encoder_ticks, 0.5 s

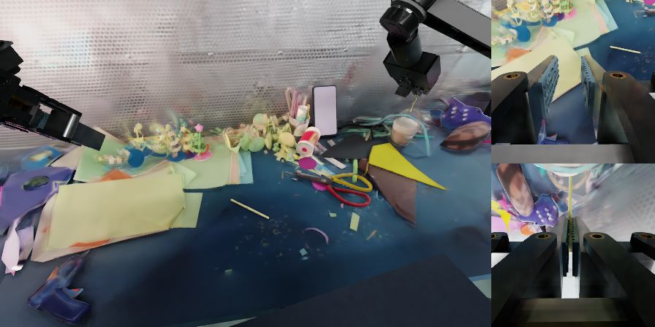R joints 22 31 -91 43 111 -99, 559 -650 184, 30 -77 -56, 93 36 0, 2. L joints -58 49 -94 57 -90 151, 410 120 284, 47 -33 -82, -57 -82 0, 21. Torso joints 0. Base. Head -16 42. Camera 104 -15 466, 71 -21 -67, -28 -96 0
2297,2403,1014,2534,3309,925,2,1391,2610,979,2693,1027,3771,21,0,0,0,2048,1860,2526

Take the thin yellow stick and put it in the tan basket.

2274,2397,1005,2527,3297,943,0,1391,2610,979,2693,1027,3771,23,0,0,0,2048,1861,2524
